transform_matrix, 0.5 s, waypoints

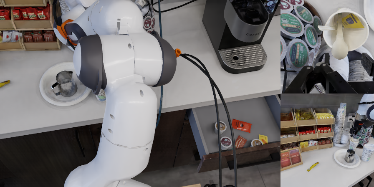R 703 28 165, 24 -10 -96, -14 98 -14, 59. Camera -212 -27 1107, 55 -8 -83, -14 -99 0
matrix: -0.960 -0.145 0.241 0.703 -0.174 0.979 -0.102 0.028 -0.222 -0.140 -0.965 0.165; gripper: 0.059

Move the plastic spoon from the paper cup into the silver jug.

matrix: -0.961 -0.117 0.250 0.716 -0.147 0.983 -0.105 0.028 -0.234 -0.138 -0.963 0.137; gripper: 0.058
